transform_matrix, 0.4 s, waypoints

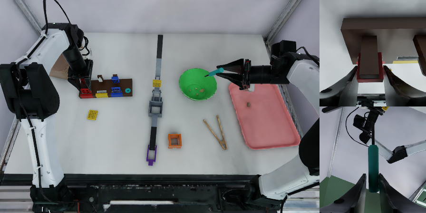R 369 -204 225, 27 87 -40, -93 12 -36, 15. L 423 305 49, -7 -1 -100, 6 -100 0, 36. Camera 1 4 715, 44 -2 -90, 0 -100 2
right matrix: 0.267 -0.926 0.268 0.369 -0.471 0.118 0.874 -0.204 -0.841 -0.360 -0.404 0.225; gripper: 0.015
left matrix: 0.996 0.059 -0.068 0.423 0.059 -0.998 -0.009 0.305 -0.069 0.005 -0.998 0.049; gripper: 0.036

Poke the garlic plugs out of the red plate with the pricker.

right matrix: 0.267 -0.955 0.131 0.364 -0.536 -0.034 0.843 -0.130 -0.801 -0.295 -0.521 0.262; gripper: 0.000
left matrix: 0.996 0.059 -0.069 0.424 0.059 -0.998 -0.009 0.305 -0.069 0.005 -0.998 0.061; gripper: 0.050
